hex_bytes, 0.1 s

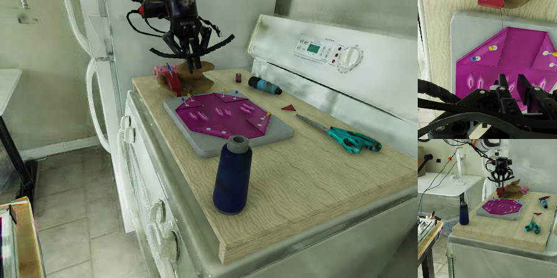R -30 170 641, 24 93 -26, 84 -7 54, 20. Camera 348, 2 53 85, 100 -5 0

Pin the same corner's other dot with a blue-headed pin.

88379778D7F67CB880C8C
